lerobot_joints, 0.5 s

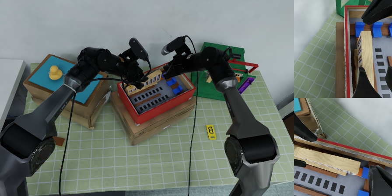R joints 13 111 -106 25 57 -42, 487 -123 265, 44 45 -78, 71 -71 0, 0. L joints -28 115 -114 -25 55 38, 439 -29 273, 34 -59 -73, -86 -51 1, 31. Camera 5 2 849, 51 -7 -86, 1 -100 9
{"right_j1.pos": 12.9, "right_j2.pos": 111.2, "right_j3.pos": -106.0, "right_j4.pos": 25.2, "right_j5.pos": 57.0, "right_j6.pos": -42.0, "right_grip.pos": 0, "left_j1.pos": -27.8, "left_j2.pos": 115.3, "left_j3.pos": -114.1, "left_j4.pos": -24.9, "left_j5.pos": 55.4, "left_j6.pos": 38.2, "left_grip.pos": 31}

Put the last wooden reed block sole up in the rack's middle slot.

{"right_j1.pos": 12.4, "right_j2.pos": 111.5, "right_j3.pos": -97.3, "right_j4.pos": 28.7, "right_j5.pos": 49.0, "right_j6.pos": -48.0, "right_grip.pos": 0, "left_j1.pos": -29.3, "left_j2.pos": 118.1, "left_j3.pos": -112.0, "left_j4.pos": -22.5, "left_j5.pos": 53.2, "left_j6.pos": 37.9, "left_grip.pos": 30}
